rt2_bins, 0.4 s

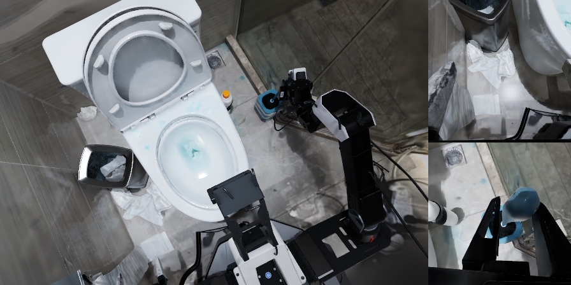R 487 -387 418, 75 -28 -60, -36 -93 -1, 28. L 137 321 569, 82 -1 -57, -2 -100 -1, 101. Camera 245 38 1352, 16 -8 -98, -43 -90 0

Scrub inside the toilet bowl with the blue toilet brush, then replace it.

0 128 128 123 129 128 126 118 128 128 128 128 128 128 0
